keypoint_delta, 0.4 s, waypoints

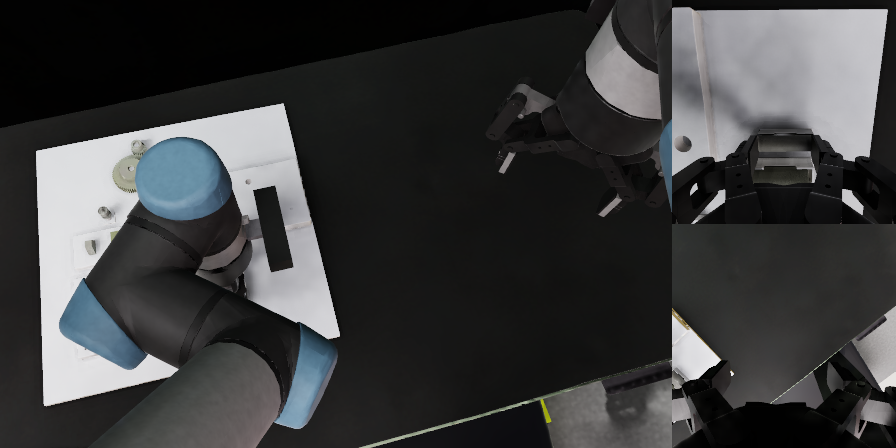R 198 453 245, -1 100 1, 89 2 -45, 85. L -130 718 238, 0 100 0, 24 0 -97, 46. Camera 760, 0 91 41, 100 0 0

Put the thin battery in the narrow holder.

L500503500490500539509500462
